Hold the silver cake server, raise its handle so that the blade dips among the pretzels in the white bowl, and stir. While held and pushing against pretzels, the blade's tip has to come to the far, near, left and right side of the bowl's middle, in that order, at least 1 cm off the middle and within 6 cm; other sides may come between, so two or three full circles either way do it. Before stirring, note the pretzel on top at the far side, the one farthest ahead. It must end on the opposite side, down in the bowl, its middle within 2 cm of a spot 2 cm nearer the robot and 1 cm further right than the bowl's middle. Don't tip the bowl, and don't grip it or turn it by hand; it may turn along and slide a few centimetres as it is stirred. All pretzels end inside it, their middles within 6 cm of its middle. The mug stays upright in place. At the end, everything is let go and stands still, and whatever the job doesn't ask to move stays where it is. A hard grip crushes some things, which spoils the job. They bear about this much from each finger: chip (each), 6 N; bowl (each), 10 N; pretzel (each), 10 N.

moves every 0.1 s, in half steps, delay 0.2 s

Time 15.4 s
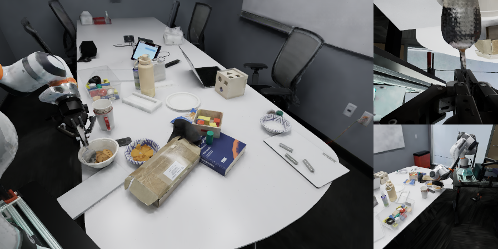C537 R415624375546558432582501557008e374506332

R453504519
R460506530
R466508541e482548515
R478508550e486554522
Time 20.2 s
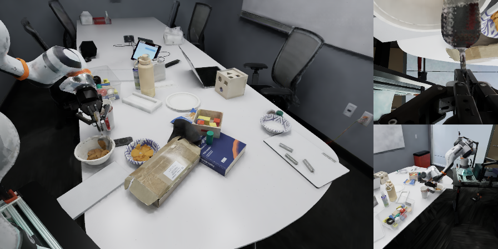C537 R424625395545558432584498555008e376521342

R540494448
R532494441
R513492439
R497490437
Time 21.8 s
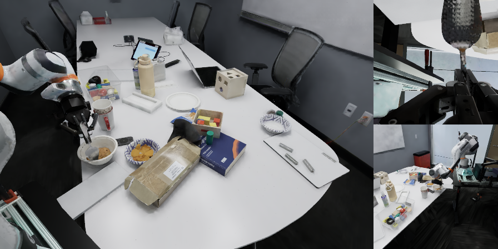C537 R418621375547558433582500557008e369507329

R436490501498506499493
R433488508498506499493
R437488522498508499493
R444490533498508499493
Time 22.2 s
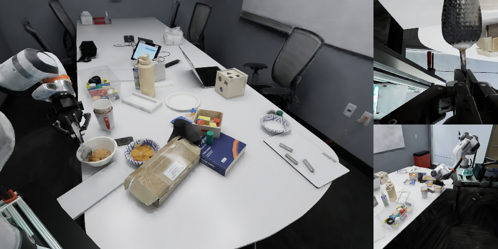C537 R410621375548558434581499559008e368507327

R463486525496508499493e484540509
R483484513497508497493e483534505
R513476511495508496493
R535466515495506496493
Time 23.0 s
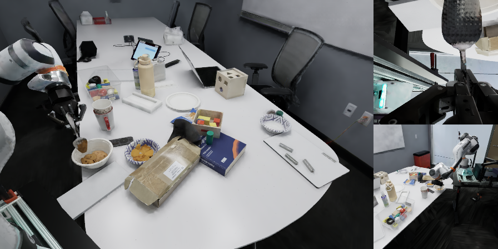C537 R408616382545560434583499556008e369509329

R523484506492500497493
R521486505492498497493
R523484506493498495493
R521486505493500495493
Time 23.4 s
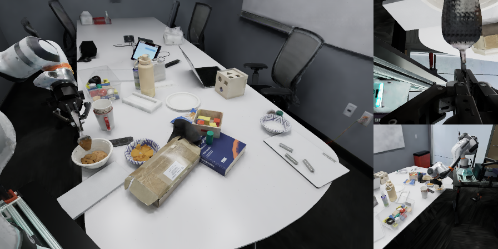C537 R411615384545560434583499555008e370509330

R518486504493500495493
R513488500493500495493
R511488500492498497493
R509488499492498497493
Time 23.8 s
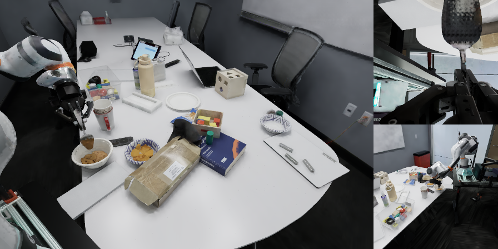C537 R412615385545560434583499555008e370509331

R507488498493498495493
R507490498495500496493
R504494499
hold
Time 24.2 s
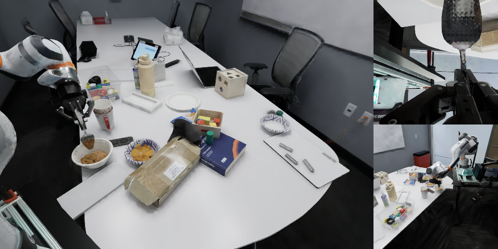C537 R413614385545558433583500555008e370510331

R496500499
R494502498
R494502498
R494502498
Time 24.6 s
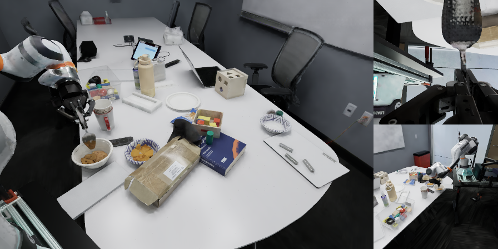C537 R414613385547557432583499556008e369511331

R497502497
hold
hold
hold
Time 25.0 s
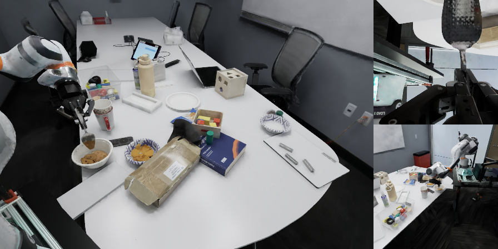C537 R414613385546557432583499556008e369512331

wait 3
R517508489
R535516480
R548522473
R557528471
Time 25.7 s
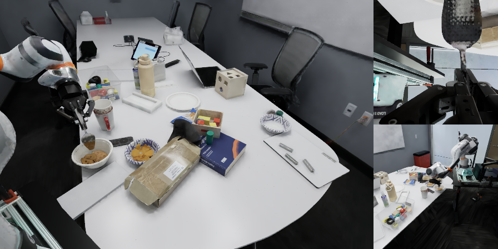C537 R415614383545556431584500555008e369512331

R559530470
R558530468
R546524495504496501493
R535518521504494501493
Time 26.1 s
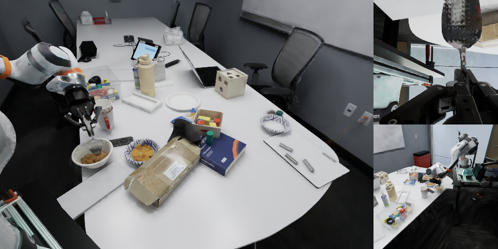C537 R423618378545556430584500554008e369511332

R524510545504494501493
R523508559504494501493
R523508568504494499493
R521508571
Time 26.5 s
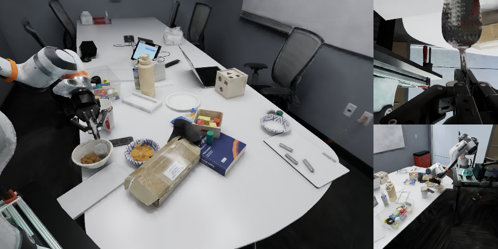C537 R427619379544557431584501554008e370512333

R511508570
R502508565
R496508558
R491508550
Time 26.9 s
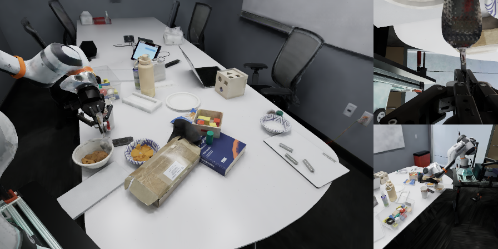C537 R429619388544559432584500555008e372515337

R490508541
R490508535
R489506532
R489506530
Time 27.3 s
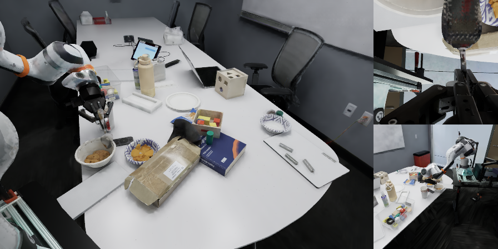C537 R427619393545558433583500556008e374518339

R488508528
R489508526
R493508521
R495510515
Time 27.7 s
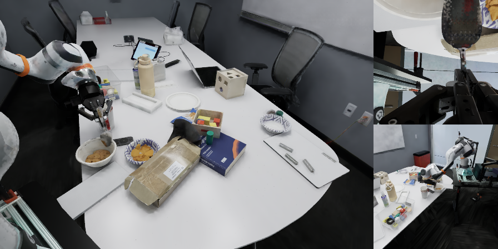C537 R426619395546558433583500556008e374520340

R498510512
R498510512
R499508510
R497508509
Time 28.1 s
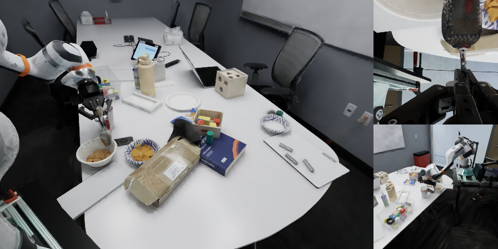C537 R426619396546558433583500556008e375521341

R497508509
R498506506
R501502504
hold
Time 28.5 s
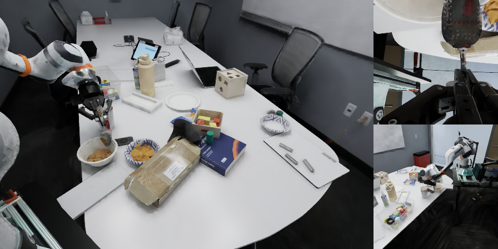C537 R425620397546558432583500556008e375522342

hold
hold
hold
hold
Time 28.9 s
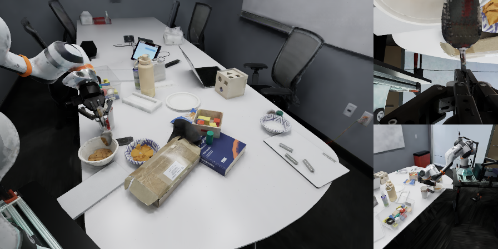C537 R425620398546558432583500556008e375521342

R499486485506496506493
R497472473514490514493
R496472456525484524493
R492472440533478533493
R488478421535474538493
R484488407536474542493
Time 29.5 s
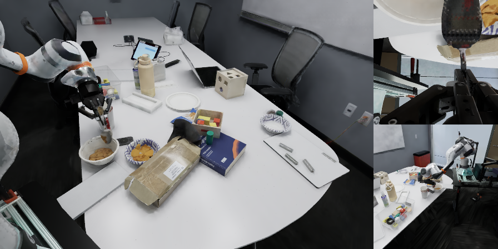C537 R426618397547565440580498560008e374514336

R486496402534474546493
R487504400534472546493
R488514415533472550493
R488520428532472552493
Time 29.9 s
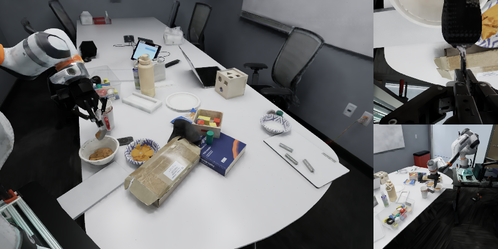C537 R425617390542581459573497569008e374495322

R488532449530472553493
R489538466527472554493
R489544483527472554493
R491546495527472554493
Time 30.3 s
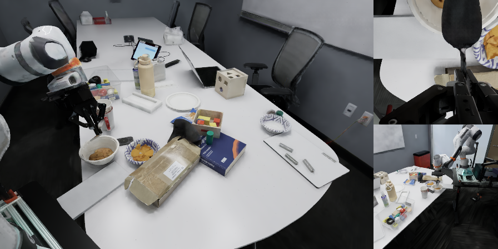C537 R425621384528593476563501577008e384482314

R494544504530472553493
R497542508531472549493
R501538509532472547493
R503536510531472543493
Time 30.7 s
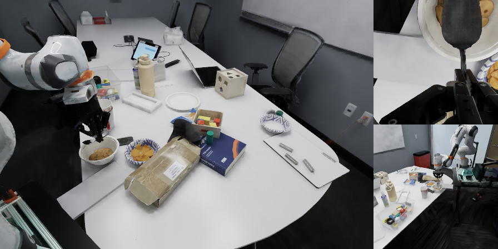C537 R424630385504599490553506585008e396478318

R504538512530472540493
R505542517528472540493
R503546522524474534493
R501552522518478528493
